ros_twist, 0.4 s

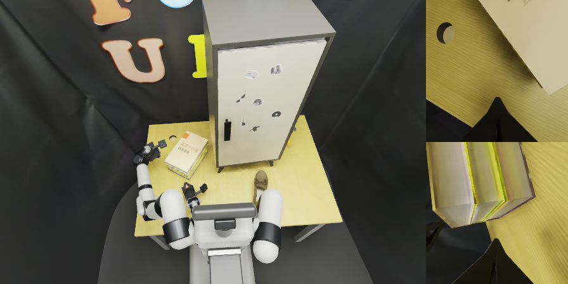R 382 196 70, 88 33 -34, -32 -12 -94, 0. L 559 357 155, 39 -31 -87, -88 -39 -26, 0. Camera -195 23 1364, 56 0 -83, -4 -100 -3

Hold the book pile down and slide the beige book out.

right_twist: {linear: {x: 0.107, y: 0.010, z: -0.034}, angular: {x: 0.00, y: 0.00, z: 0.00}}
right_gripper: {position: 0.000}
left_twist: {linear: {x: 0.020, y: -0.035, z: -0.057}, angular: {x: 0.00, y: -0.01, z: -0.01}}
left_gripper: {position: 0.000}
